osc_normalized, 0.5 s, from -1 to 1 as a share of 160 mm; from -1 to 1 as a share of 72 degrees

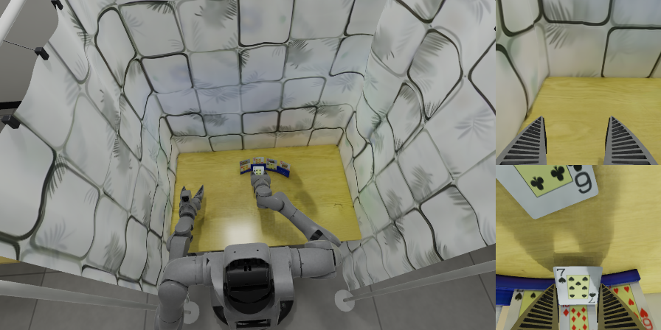R 587 -85 43, 75 1 -67, 4 100 5, 59. L 494 273 101, 86 0 -50, 1 -100 1, 89. Camera -147 -12 1447, 49 -1 -87, -6 -100 -3

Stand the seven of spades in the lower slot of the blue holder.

[-0.138, -0.044, 0.090, 0.295, -0.051, -0.321, 0.19, 0.000, 0.000, 0.000, 0.000, 0.000, 0.000, -0.50]
